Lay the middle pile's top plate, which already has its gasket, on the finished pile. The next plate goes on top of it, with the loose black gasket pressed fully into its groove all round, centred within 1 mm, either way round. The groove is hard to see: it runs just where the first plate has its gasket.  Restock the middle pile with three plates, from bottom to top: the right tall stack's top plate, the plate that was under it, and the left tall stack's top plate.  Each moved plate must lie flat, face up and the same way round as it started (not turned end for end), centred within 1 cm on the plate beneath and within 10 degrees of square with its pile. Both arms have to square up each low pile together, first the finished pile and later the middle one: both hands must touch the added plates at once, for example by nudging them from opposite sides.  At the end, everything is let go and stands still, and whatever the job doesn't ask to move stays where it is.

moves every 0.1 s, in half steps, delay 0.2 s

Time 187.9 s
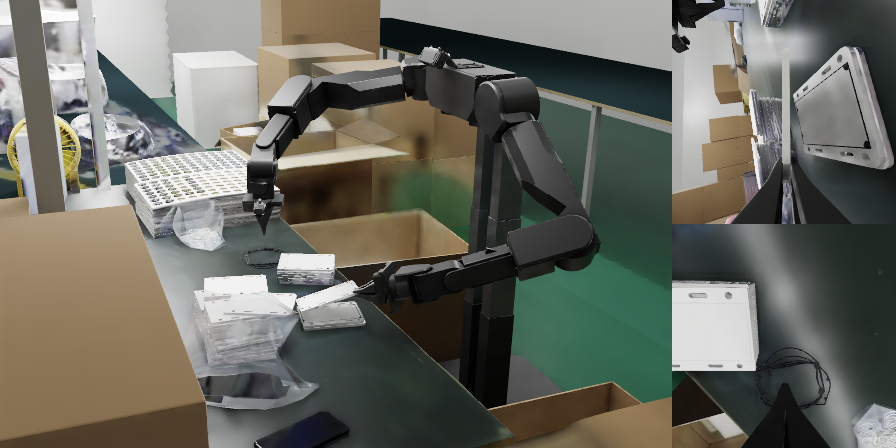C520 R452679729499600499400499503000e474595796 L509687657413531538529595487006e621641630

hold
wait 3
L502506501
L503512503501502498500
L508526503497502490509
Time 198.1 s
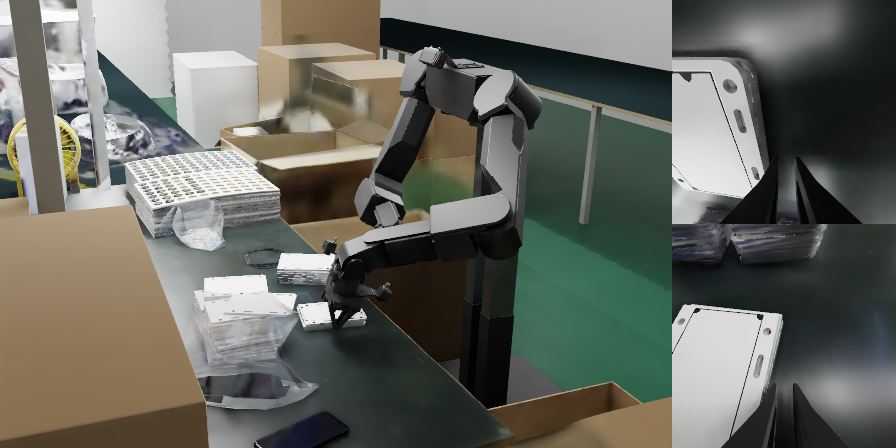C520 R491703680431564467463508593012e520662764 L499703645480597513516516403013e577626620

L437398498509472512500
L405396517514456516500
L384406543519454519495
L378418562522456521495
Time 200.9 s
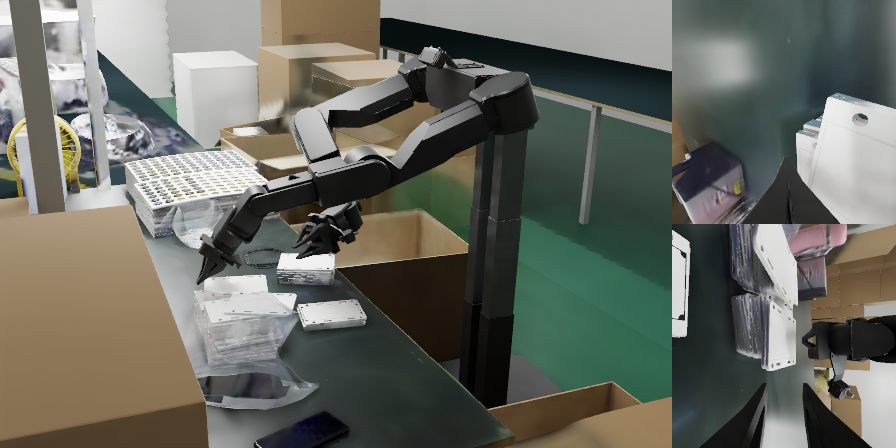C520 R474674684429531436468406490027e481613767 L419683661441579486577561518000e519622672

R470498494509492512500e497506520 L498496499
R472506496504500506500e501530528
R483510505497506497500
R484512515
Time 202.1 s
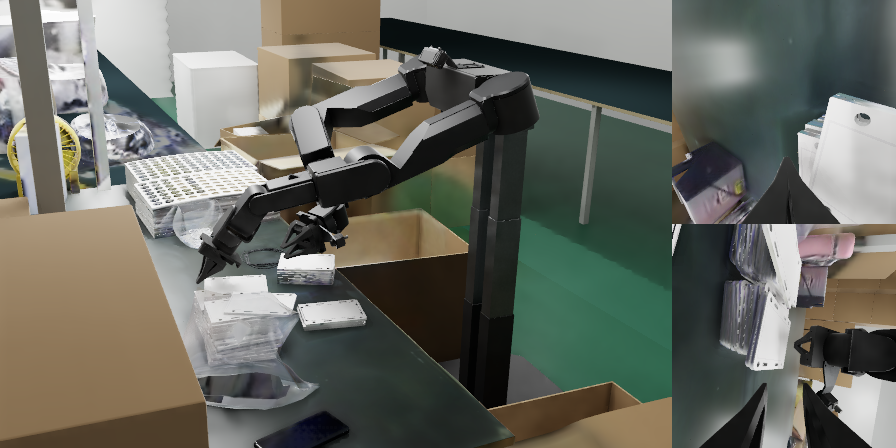C520 R468673683432530433479405479027e480613773 L419683661441579486577561519000e519622672

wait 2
L500506500
L500512500
L504514499
L508522503
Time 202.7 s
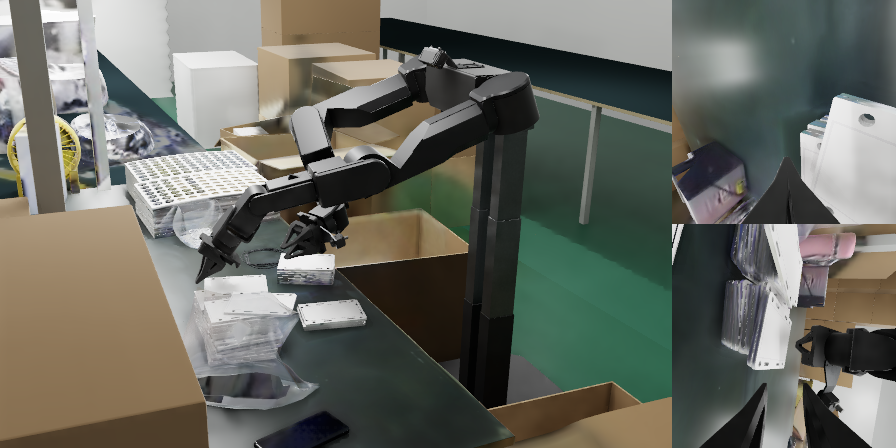C520 R468673683432530433479405479027e480613773 L418682660440578486576562519000e518621672

L507524505
L512528507500502494500
L510524508
L511522506
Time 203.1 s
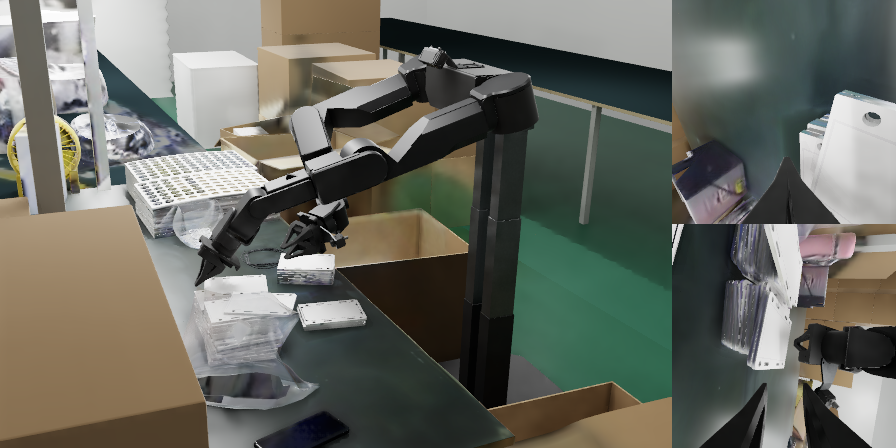C520 R468673683432530433479405479027e480613773 L418684660439578485576562519000e517617671

L509516505
L509516505
L509516505
L509516505
L509516505
L509514505
L508512503
L504506499
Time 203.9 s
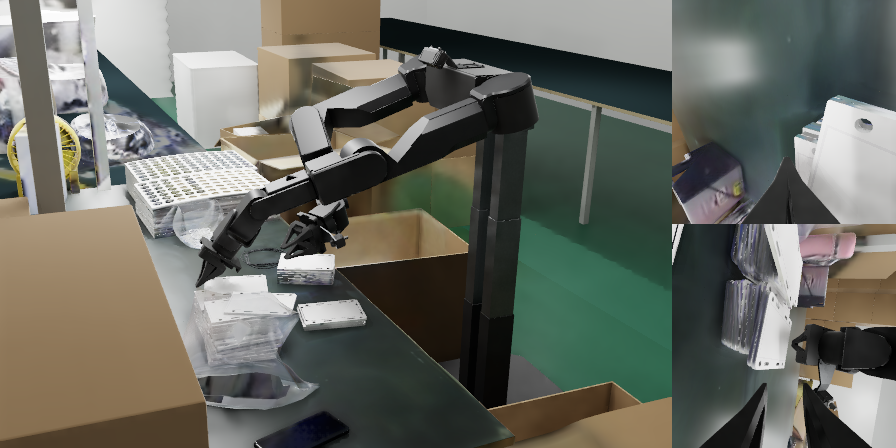C520 R468673683432530433479405479027e480613773 L419685660440579486576562519000e517617671

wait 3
L501502498
L501504498
L501504498
hold
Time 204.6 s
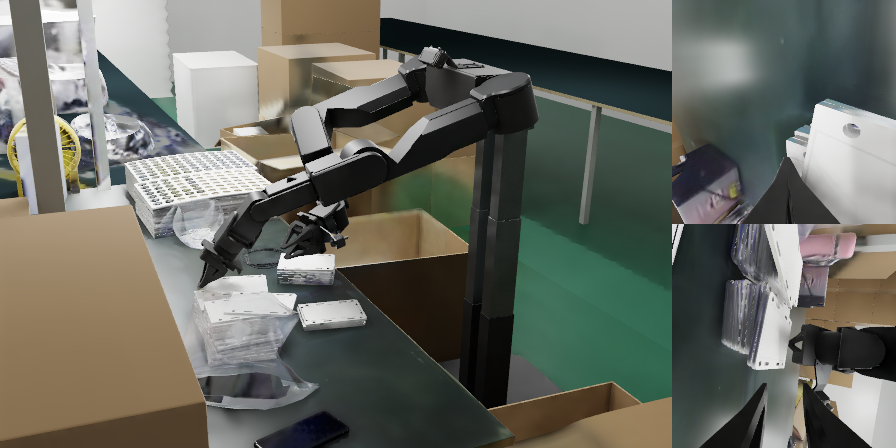C520 R468673683432530433479405479027e480613773 L419687661440579486577561519000e517618672

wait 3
L503498499
L506498500
L523498502
L522498497499498502500e460358494
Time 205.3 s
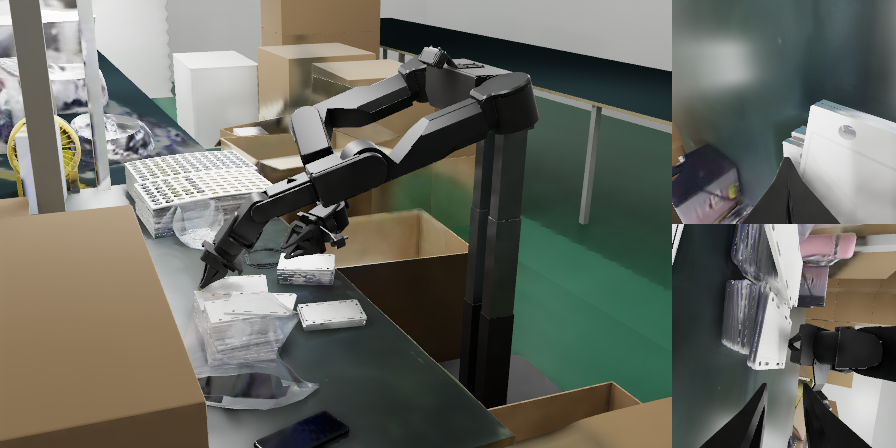C520 R468673683432530433479405479027e480613773 L420687661442580486578560519000e518619671

L513494488e436302488
L518498445477502492500e424284498
L518498438483498494500e428308517
L519504441484498492500e435340538
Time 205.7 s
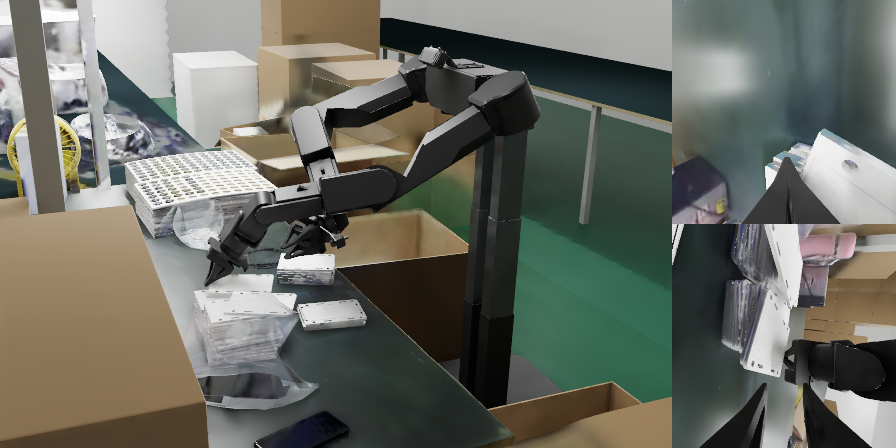C520 R468673683432530433479405479027e480613773 L422688669440580493577560523000e522626669

L520508444482498491500e444372550
L518506438481496493500e455402550
L514500431481496495500e468430542
L513496428480496497500e480454525
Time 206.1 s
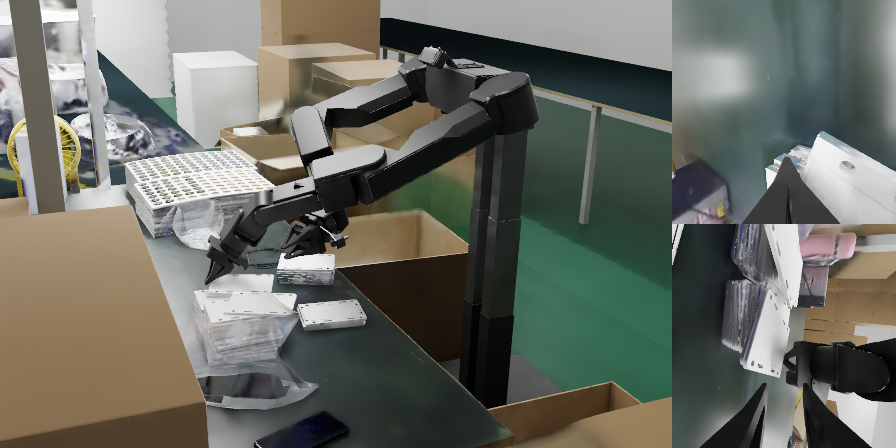C520 R468673683432530433479405479027e480613773 L422688671441580495578559522000e517611667

L511496440482498498500e492478510
L506496470491502497500
L504496489
L500494487
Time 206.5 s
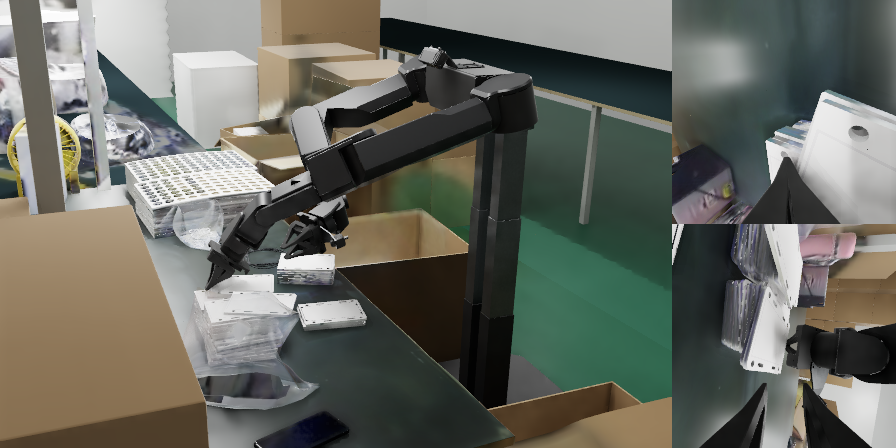C520 R468673683432530433479405479027e480613773 L423688663442580486578560519000e513603672

L500494487
L500494487
L500494487
L500494489
L500496489
L500498494
hold
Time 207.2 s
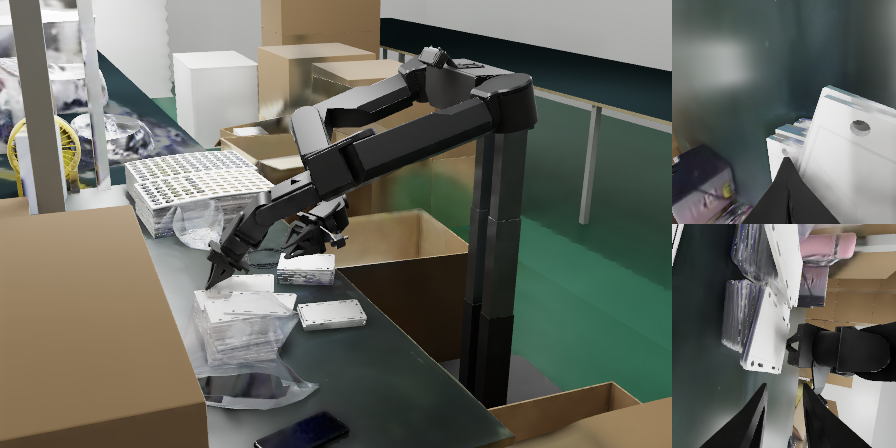C520 R468673683432530433479405479027e480613773 L423687662442580486578560519000e513603672

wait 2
L503498499
L506496500
L508496503
L507498509
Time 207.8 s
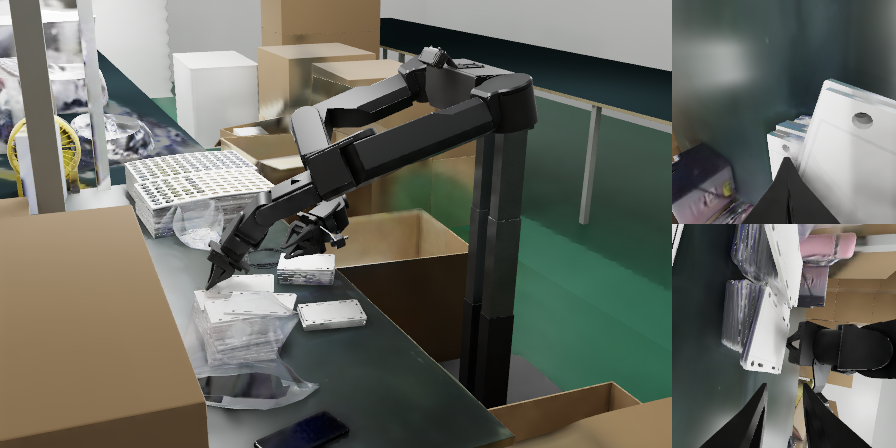C520 R468673683432530433479405479027e480613773 L424687661442580486578560519000e513603671

L503500514e509504480
L503502514e507508486
L501504515510496502500
L505514515
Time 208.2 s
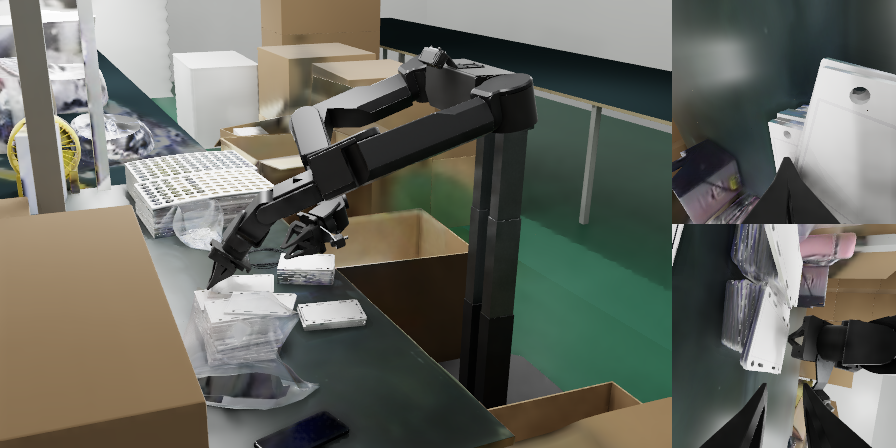C520 R468673683432530433479405479027e480613773 L424685660441580484578561516000e514601667

L506514513
L506514513
L505512510
L503506510
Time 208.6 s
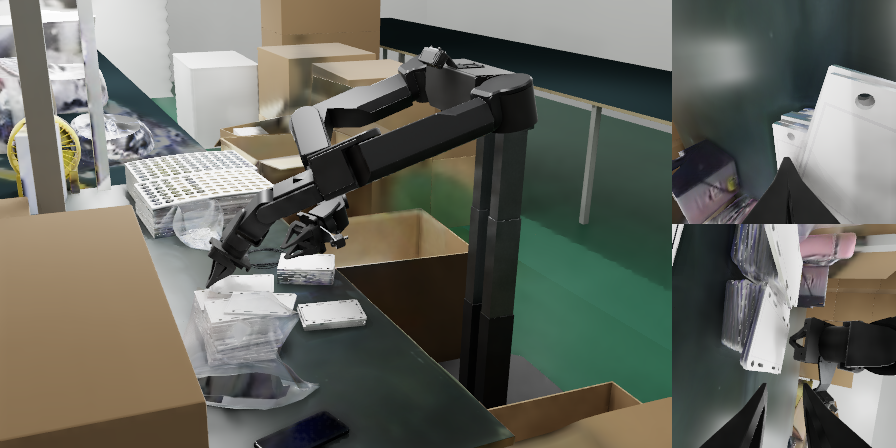C520 R468673683432530433479405479027e480613773 L424686660442580485578560518000e515602667

L500500506
L500500506
L499500504
L499500504
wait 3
L508500503
L515500505
L528500512
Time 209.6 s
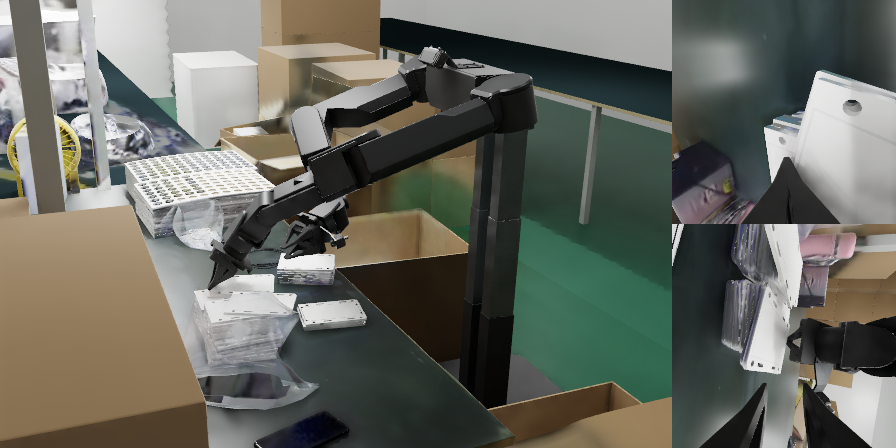C520 R468673683432530433479405479027e480613773 L425687661442580485578560518000e515602666

L537500509
L527498508
L514496507
L499482502
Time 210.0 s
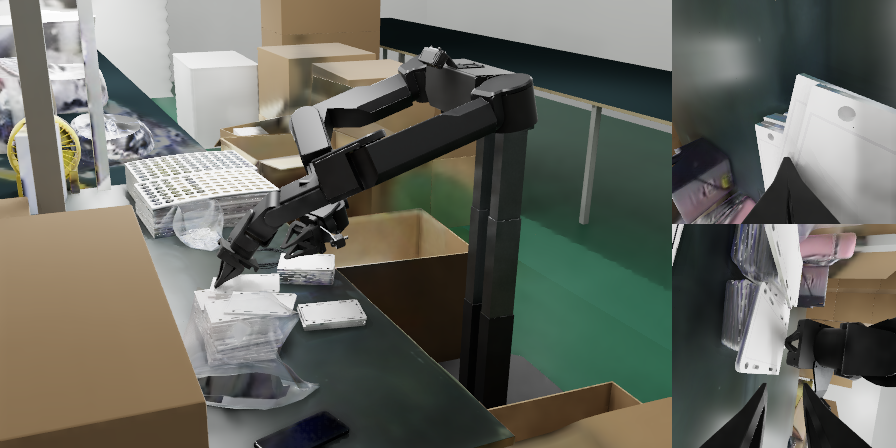C520 R468673683432530433479405479027e480613773 L429686663441579485577561519000e517601660

L492468497
L491442490
L488414487e514456467
L488416485e515458465
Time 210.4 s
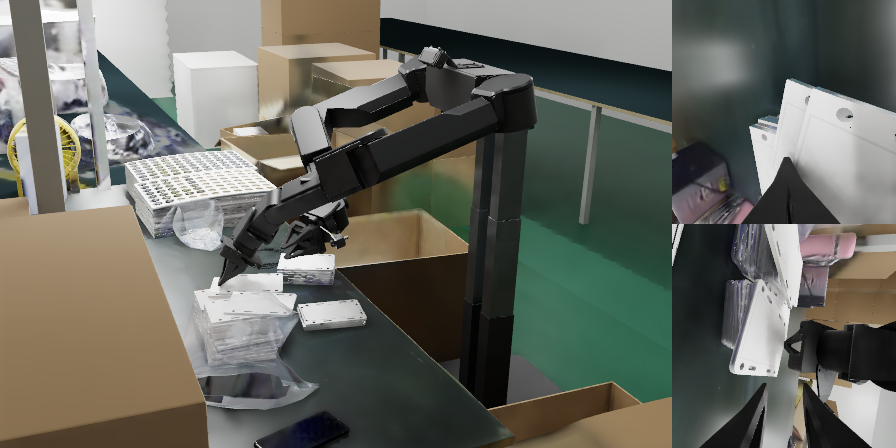C520 R468673683432530433479405479027e480613773 L431685665443581487579558519000e518599658

L492438487
L500472494
L500488500
L498490493
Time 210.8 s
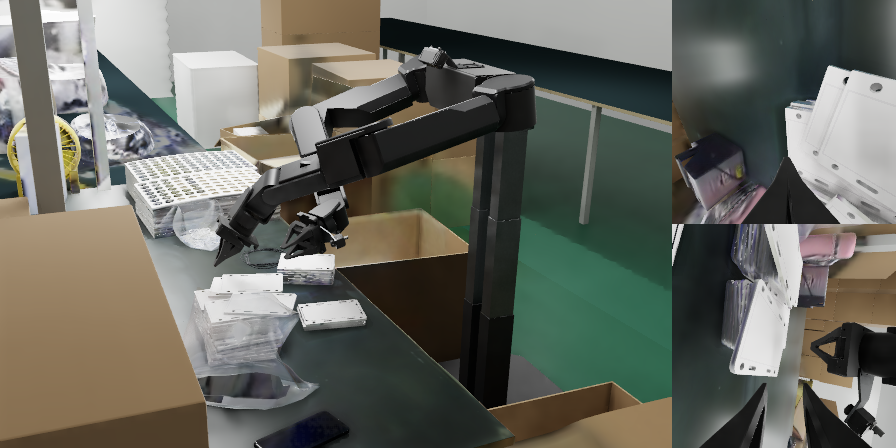C520 R468673683432530433479405479027e480613773 L429673663442580486578559519000e520593654

L498490493
L498490493
L496490492
L497490490
L497492490
L498496493
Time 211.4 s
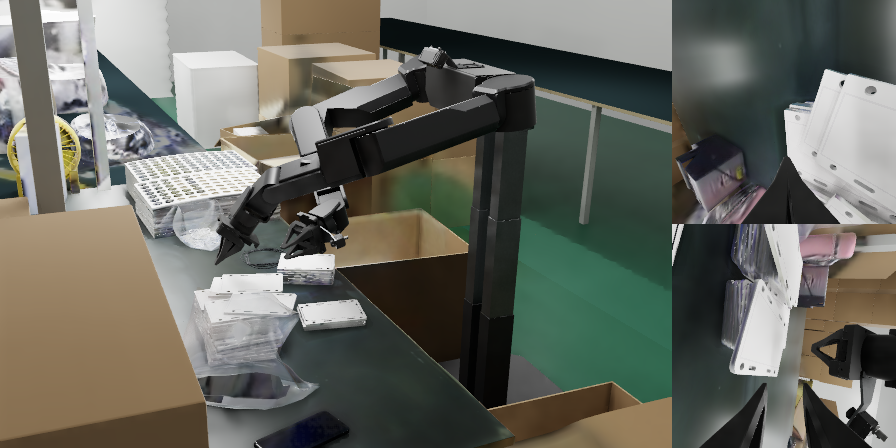C520 R468673683432530433479405479027e480613773 L429672664442580486578559518000e520592654

hold
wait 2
R502510501500502500500
R504522501500506500500
R508546501500510500500e519558505
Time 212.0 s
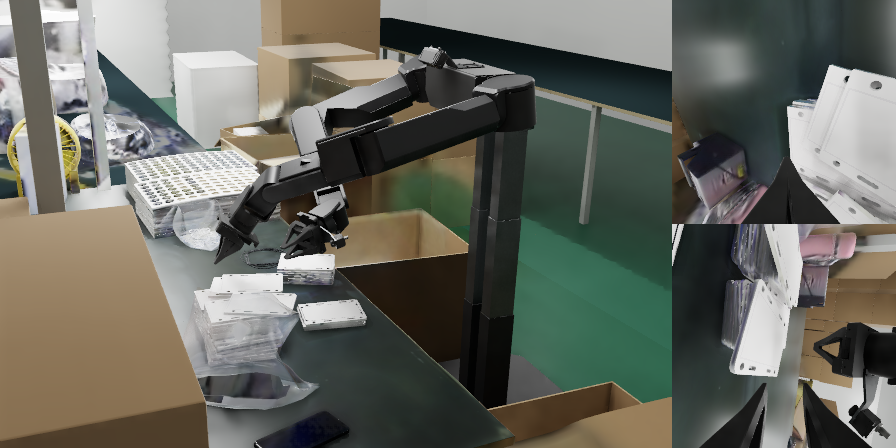C520 R468673683432530433478405479027e480614773 L429671663442580486578560519000e520592653

R511558498500510500500e527572501
R510542495498510495500
R502522488500504500500
R499514478497502503500
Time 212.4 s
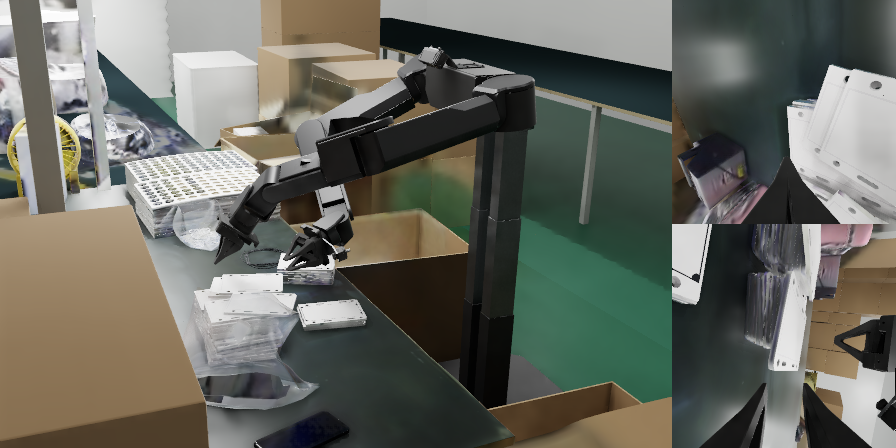C520 R469684686428532438476405480027e483623775 L429671663442580486578560519000e520592653

R500510481e515528493
R502512482e514526497
R492504480
R480496478
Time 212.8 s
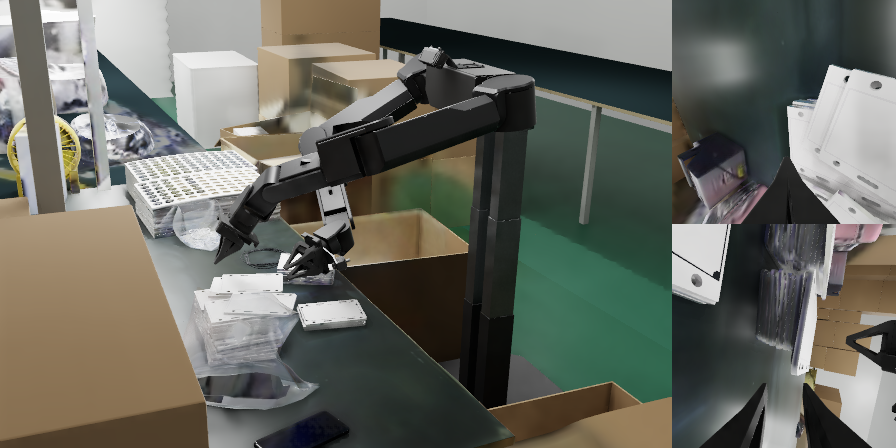C520 R469688685427531439477405480027e485628774 L429671663442580486578560519000e520592653

R482492472
R493490472
R492488474
R492490476
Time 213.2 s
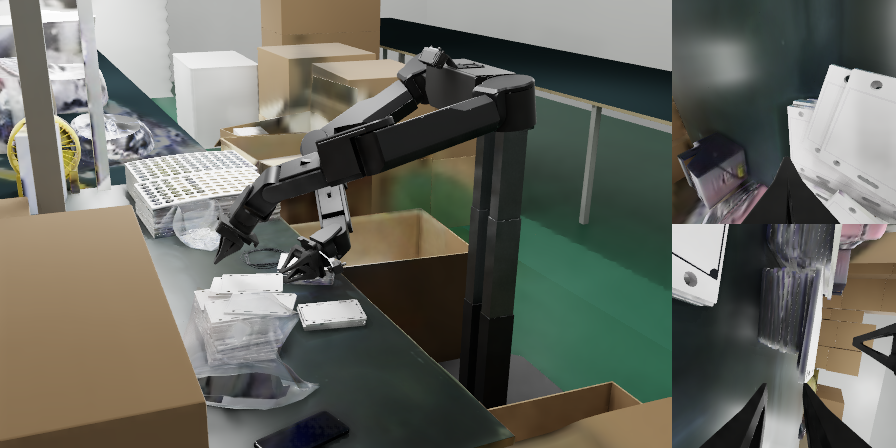C520 R466689684426531440477405480027e486629773 L429671663442580486578560519000e520592653

R491488473
R490488475
R492488476
R497488480
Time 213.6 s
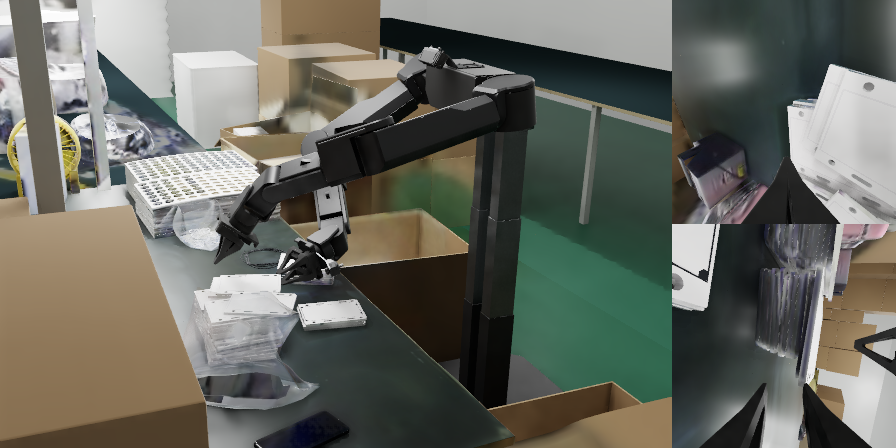C520 R465690682426531440477405480027e487629772 L429671663442580486578560519000e520592653

R500488481
R502488482
R502486484
R502486482
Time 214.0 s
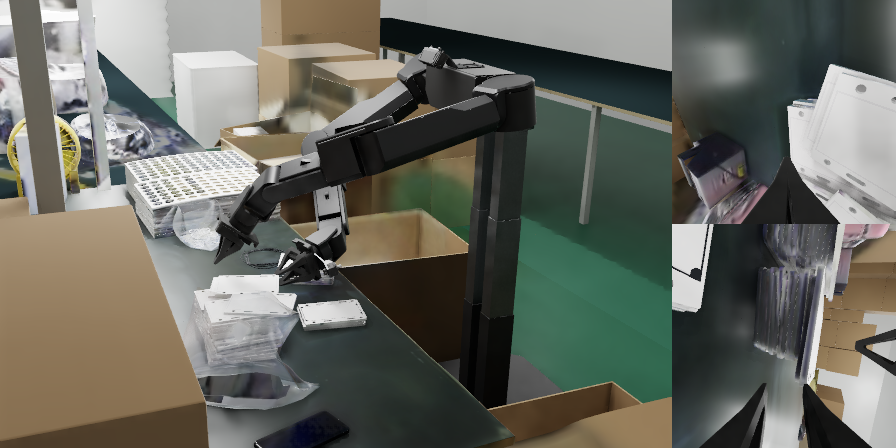C520 R464690682426531440477405480027e487629771 L429671663442580486578560519000e520592653

R502488482
R503492486
R500494494
R496496499
R496496499
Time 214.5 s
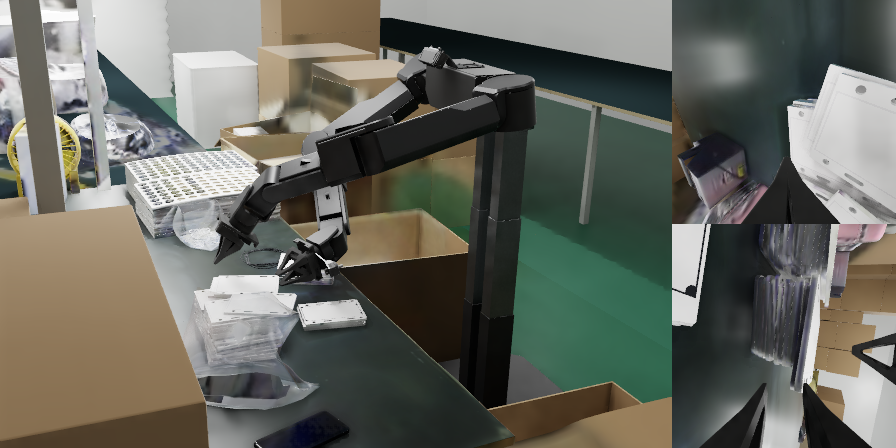C520 R464689680427530439476405481027e487629770 L429671663442580486578560519000e520592653

R496496499
R498496499
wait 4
R502492490
R502486482
R502486482
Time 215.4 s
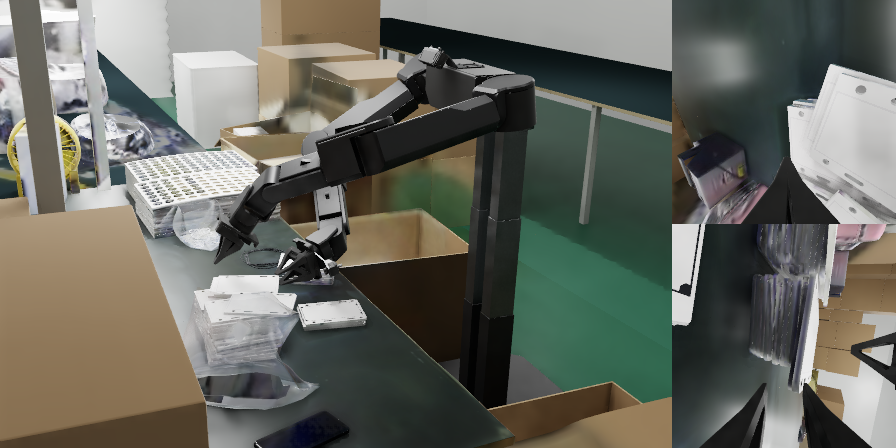C520 R464689680426530439477405481027e487629770 L429671663442580486578560519000e520592653

R501494492
R499504502503502499495
R499506504503502499495
R499502502500500500490
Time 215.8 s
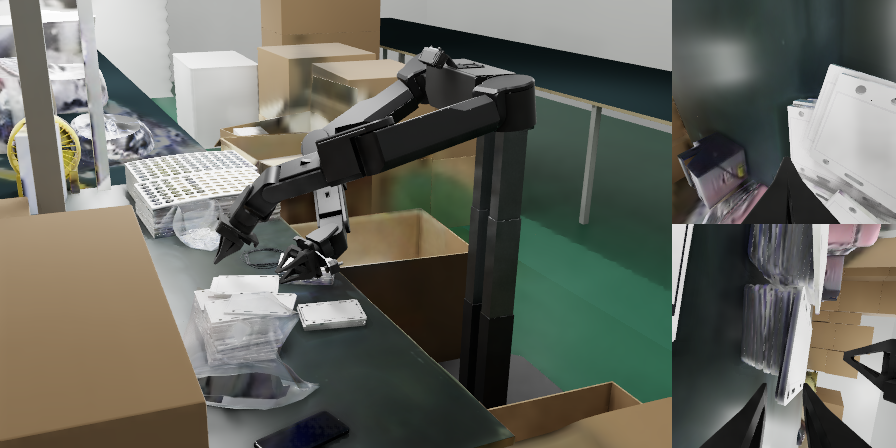C520 R464687677427530439476405481027e487628768 L429671663442580486578560519000e520592653

R500500500500500500490
R499502502500500500490
R499500502500500500493
R499502502502500501494
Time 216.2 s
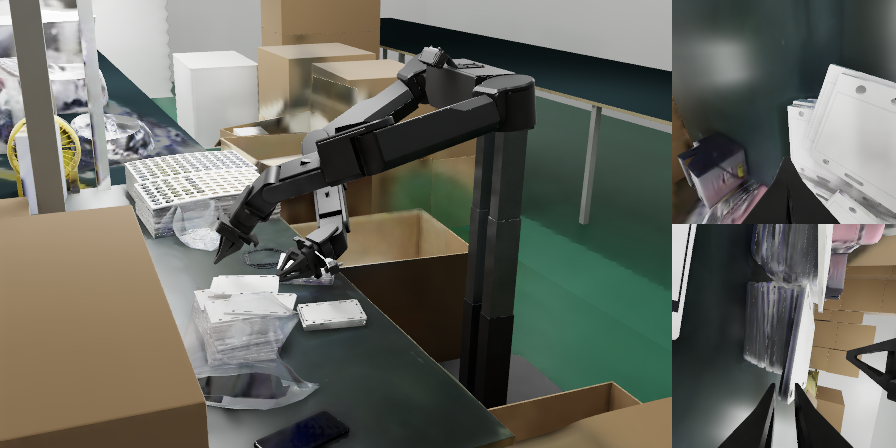C520 R464687677427531439476405481013e487628768 L429671663442580486578560519000e520592653

R499500502500500500495
R499500502500500500495
R499502502500500500495
R500500500500500500495
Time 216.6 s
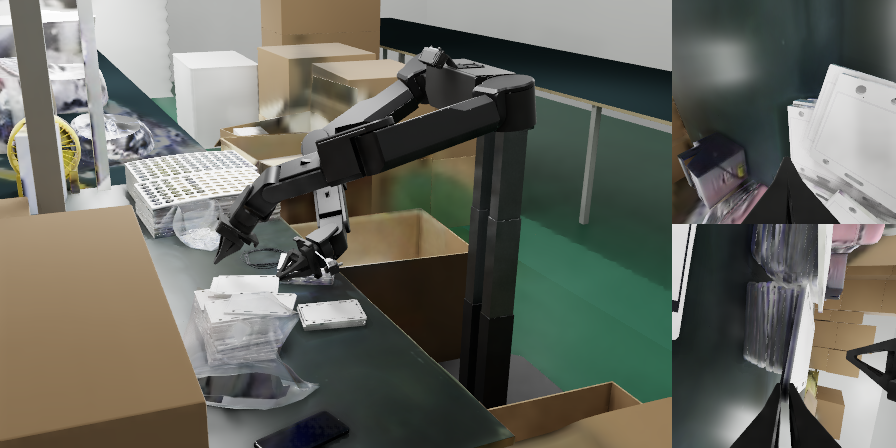C520 R464687677427531439476405481006e487628768 L429671663442580486578560519000e520592653

R499502502500500500505
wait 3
R503500503
R506500506
R516498510
R522498514
R522498516
R520502516
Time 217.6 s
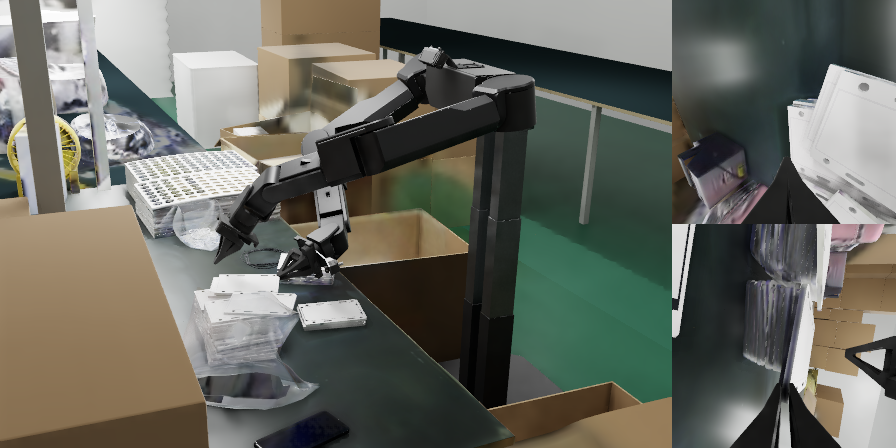C520 R465686678426530440476405481006e487628769 L429671663442580486578560519000e520592653

R515504512
R511504506
R507502505500498500523
R506504506500498500523
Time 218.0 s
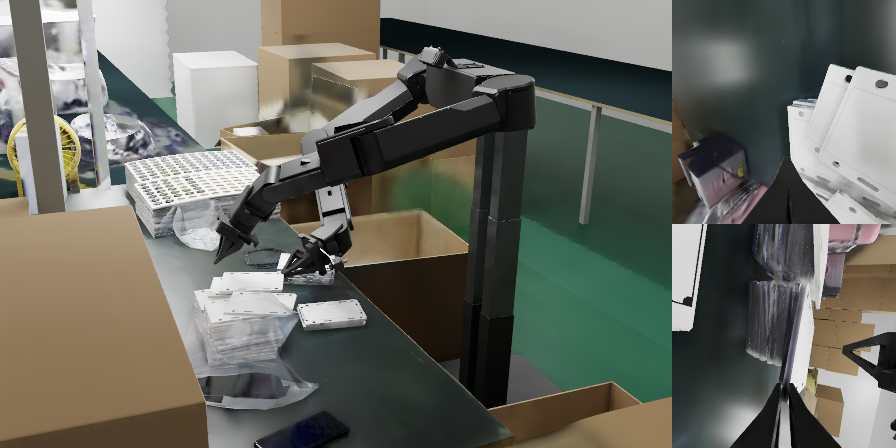C520 R467686679426530440476405481006e486628770 L429671663442580486578560519000e520592653

R506504506500500500515
R506504506
R505504504
R503504503
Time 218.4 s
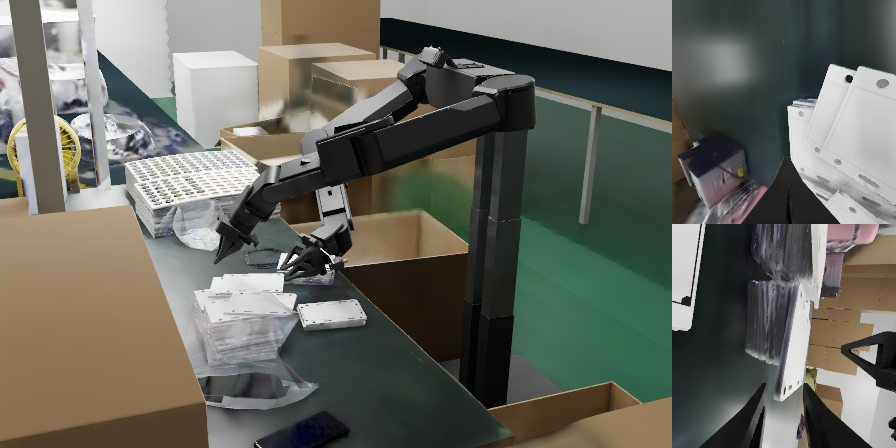C520 R467685680426530440477405482028e486628770 L429671663442580486578560519000e520592653

R501502503
R497504501
R496504499
R490504498
R484504496
R480504497
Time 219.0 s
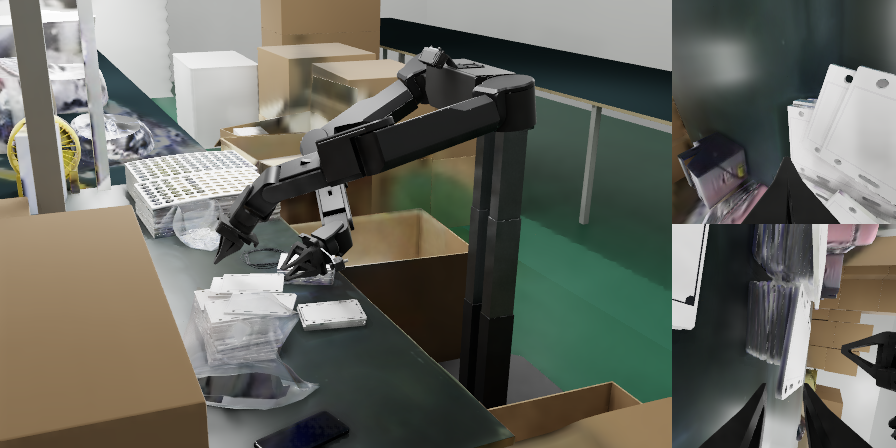C520 R468686680427530439477405481028e486628771 L429671663442580486578560519000e520592653

R480504497
R485502495
R489500494
R494500494
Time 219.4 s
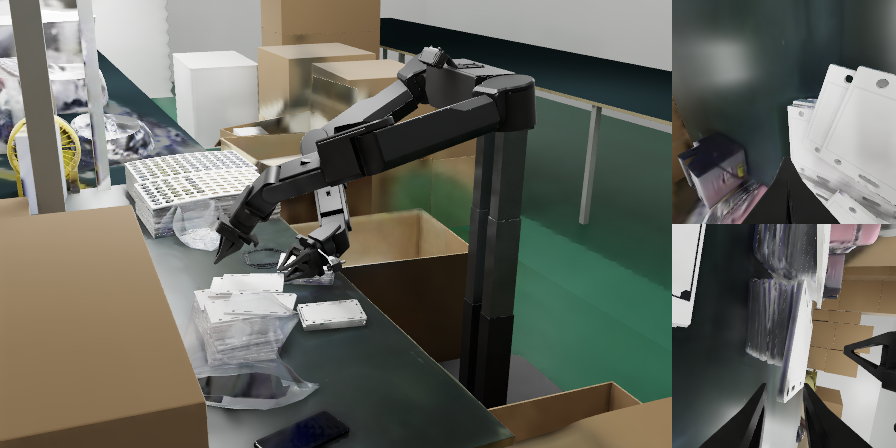C520 R466686680427530439477405481028e486628771 L429671663442580486578560519000e520592653

R496498494
R496498494
R496498494
R496498494
R498498493
R501496492
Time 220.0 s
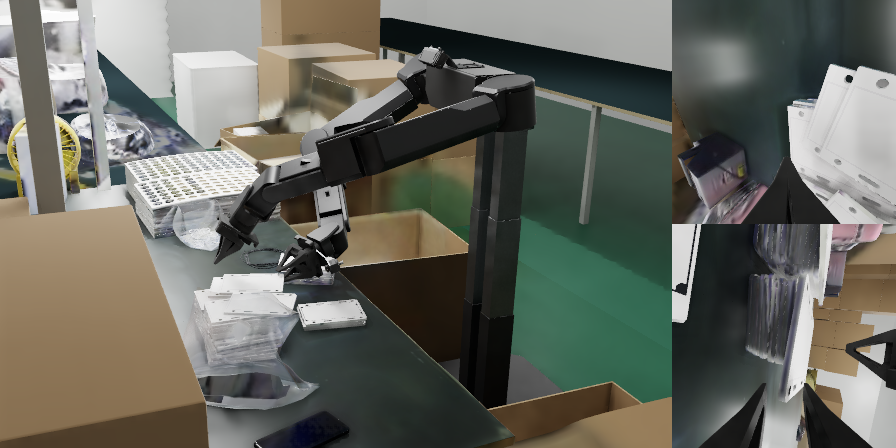C520 R464687680426530440477405481028e486628771 L429671663442580486578560519000e520592653

R503496492
R502498494
hold
hold
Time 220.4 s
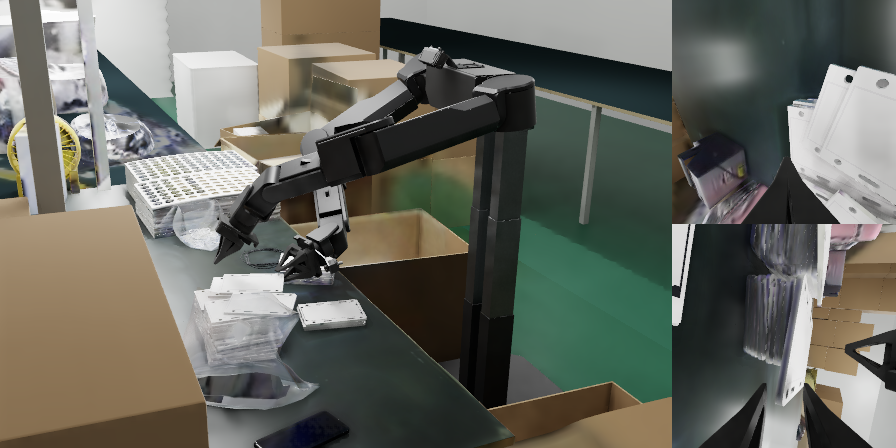C520 R464687680426530440477405481028e486628770 L429671663442580486578560519000e520592653

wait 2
R500500500500500500495
R500500500501500498495
R500500500501500498490
R500498500500498500490
R502498501500498500490
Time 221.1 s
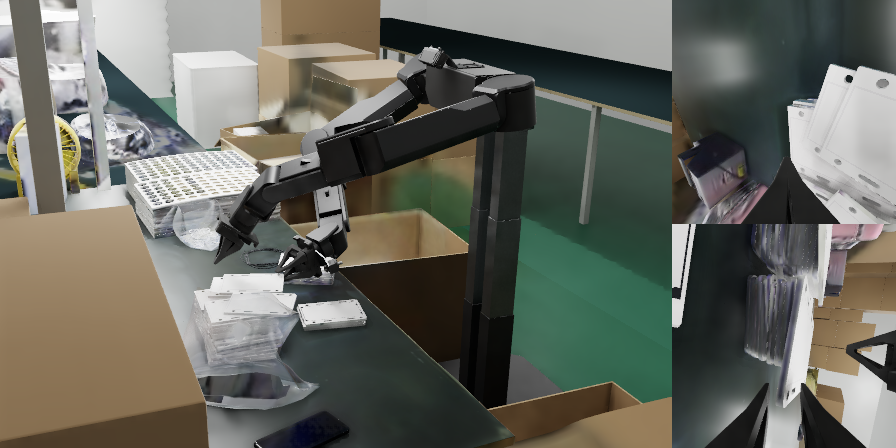C520 R464687679426530440476405481022e486628770 L429671663442580486578560519000e520592653

R501500503500500500492
R501500503500500500494
R499500502502500501495
R499500502502500501495
